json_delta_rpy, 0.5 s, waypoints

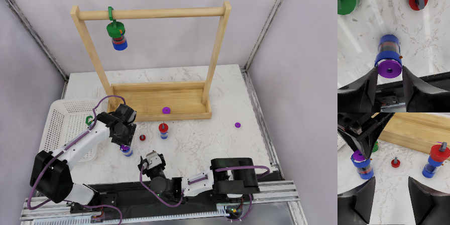R 164 50 137, 92 38 -9, 38 -92 2, 53. L 241 160 100, 20 -6 -98, -28 -96 0, 38. Camera -105 -36 965, 50 -2 -87, -6 -100 -1

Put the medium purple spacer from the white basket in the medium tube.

{"right": {"position": {"x": 0.1, "y": 0.2, "z": 0.0}, "rotation": {"roll": 0.1, "pitch": 0.0, "yaw": 0.0}, "grip": 0.63}, "left": {"position": {"x": -2.7, "y": 2.8, "z": 2.3}, "rotation": {"roll": 0.3, "pitch": 0.5, "yaw": 0.2}, "grip": 0.00}}
